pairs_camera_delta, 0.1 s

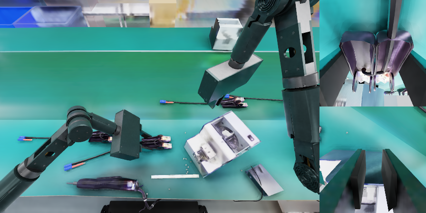R 181 -13 459, 0 57 82, 87 -41 28, 15. L -47 145 551, 58 44 69, -7 -82 57, 47. Camera 552, 0 -57 -82

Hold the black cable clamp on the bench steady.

R: position x=-47 y=+38 z=+14 rotation rx=-0.2 ry=-4.1 rz=-6.0 grip=-1 | L: rotation rx=+0.1 ry=-0.1 rz=+0.1 grip=-10
